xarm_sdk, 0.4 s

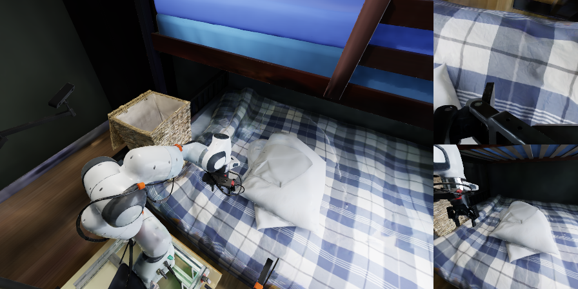R 363 -132 321, -20 -14 -97, -25 96 -9, 89. Camera -107 -417 1258, 58 38 -72, 56 -83 0
arm.set_servo_cartesian([362.6, -132.0, 320.6, -174.7, -13.1, -166.9])
arm.set_gripper_position(850)

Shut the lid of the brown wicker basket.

arm.set_servo_cartesian([348.2, -96.5, 327.8, -169.9, -15.2, -157.9])
arm.set_gripper_position(514)
